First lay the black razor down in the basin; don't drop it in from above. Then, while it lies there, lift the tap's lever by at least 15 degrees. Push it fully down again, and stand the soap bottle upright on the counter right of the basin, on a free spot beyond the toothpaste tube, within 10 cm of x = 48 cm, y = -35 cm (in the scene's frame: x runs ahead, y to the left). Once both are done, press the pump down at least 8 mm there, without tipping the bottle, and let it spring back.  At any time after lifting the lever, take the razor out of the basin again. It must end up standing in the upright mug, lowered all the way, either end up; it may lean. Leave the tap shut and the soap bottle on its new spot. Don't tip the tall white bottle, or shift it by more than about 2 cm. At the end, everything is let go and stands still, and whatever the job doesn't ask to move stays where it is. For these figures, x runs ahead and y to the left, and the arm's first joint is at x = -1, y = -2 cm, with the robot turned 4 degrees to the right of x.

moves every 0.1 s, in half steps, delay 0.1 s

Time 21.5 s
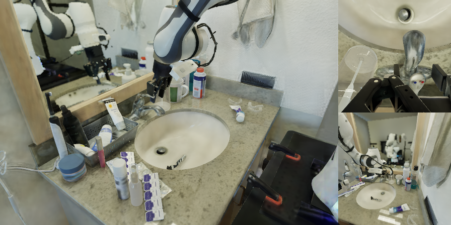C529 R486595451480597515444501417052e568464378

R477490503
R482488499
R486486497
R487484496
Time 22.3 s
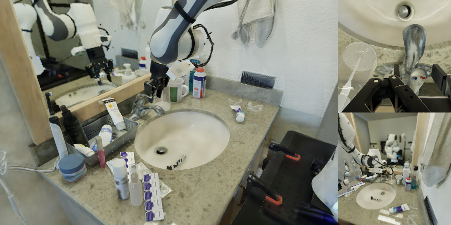C529 R483595452481597514443501418052e567466379

R498492496
R503494497
R503496497
R503496497
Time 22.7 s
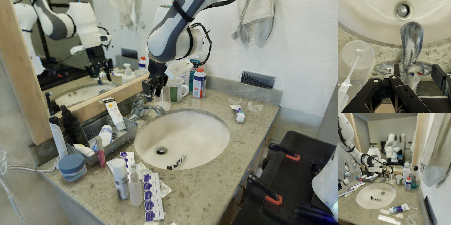C529 R482594452481597514443501418052e566466378

R503496497
R503496497
R503498497
R503498497
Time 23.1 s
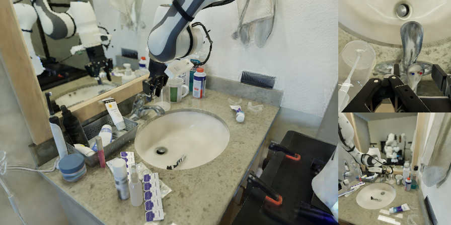C529 R482594452481597514442500418052e566466378

R503500497
R503502497
R503502497
R503502497
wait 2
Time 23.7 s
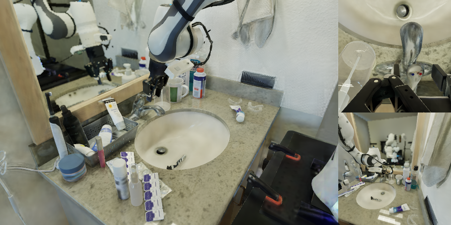C529 R483594452481597514442500418052e566466378

hold
hold
hold
hold
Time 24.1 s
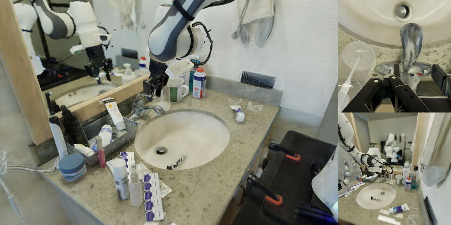C529 R483594451481597514443500418052e567465378

R500500500501500501460
R500500500501500501460
R499500501501500501460
R499500501501500501461
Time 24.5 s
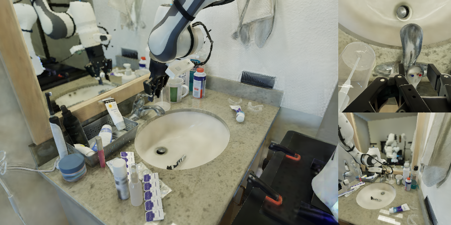C529 R483594451481597514443500418034e567465378

R496500502501500501471
R496500499501500501473
R496500499501500501473
R496500499501500501473
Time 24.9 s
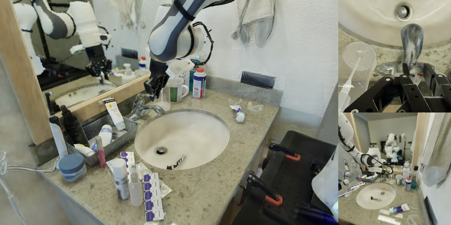C529 R483594451481597514443500418028e567465378

R496500499
R496500499
R496500499
R496500499
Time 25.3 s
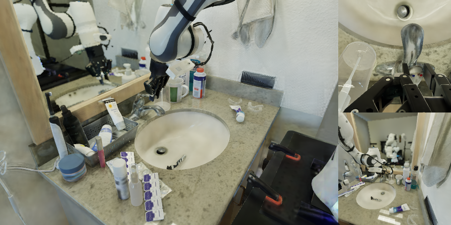C529 R483594451481597514443501418028e567465377

R485486507
R476474516
R465462522
R454452531
R446452536
R441456538
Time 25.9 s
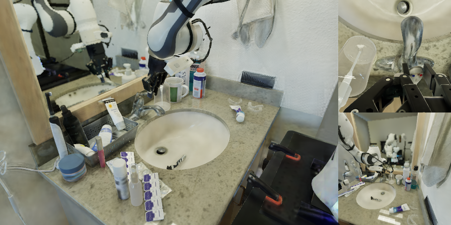C529 R481590453479597515443500418028e567465377

R455472529
R468486519
R479494513
R483498509
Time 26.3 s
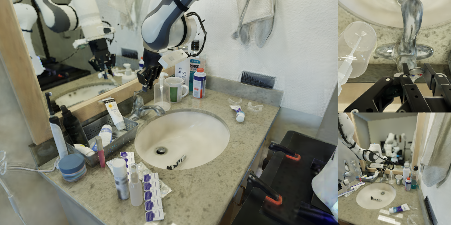C529 R476586456479597515443500418028e566466378

R485498507
R486500506
R487500507
R486500506
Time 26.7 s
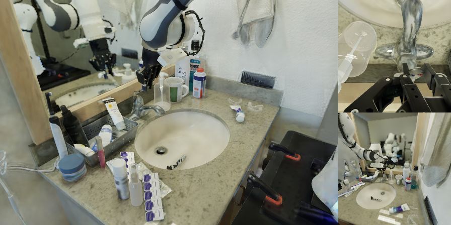C529 R476585457480597514443500418028e566466378

R486500506
R506514497
R525528488
R541546478
R552560469
R554564466
R556570468
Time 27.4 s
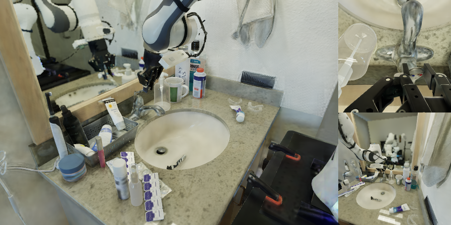C529 R478587455479597515443501418028e566466378

R549570472
R541564478
R531550485
R525544488
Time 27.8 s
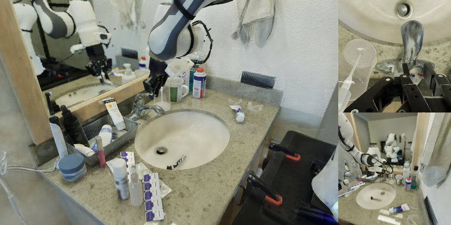C529 R483593452481597515443501418028e567465377

R522540491
R525546488
R528550488
R531554485
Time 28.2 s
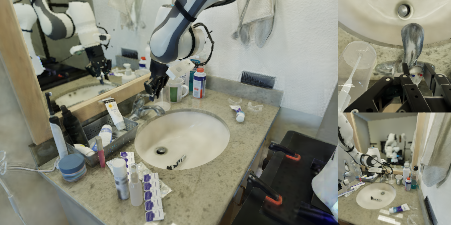C529 R483594452480597516443501418028e567465377

R532560484
R532560484
R534560482
R534560482494500497490
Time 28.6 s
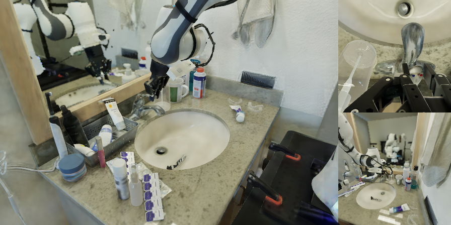C529 R483594452479596516443501418028e567465377

R534560482493500496490
R534560482493500496490
R534560482494500494490
R534560482494500494490
R534560482494500494490
R524542490494500494535
